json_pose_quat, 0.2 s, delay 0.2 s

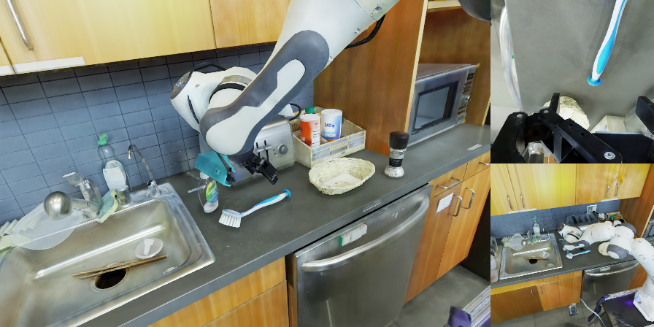R 559 307 130, 7 -56 -83, 99 13 -1, 86. Camera 1 642 479, 81 -41 -42, -49 -86 -11
{"arm": {"position": [0.559, 0.307, 0.130], "rotation": [0.220, 0.628, 0.721, -0.196], "gripper": 0.086}}

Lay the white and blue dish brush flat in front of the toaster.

{"arm": {"position": [0.561, 0.309, 0.129], "rotation": [0.221, 0.628, 0.720, -0.196], "gripper": 0.087}}
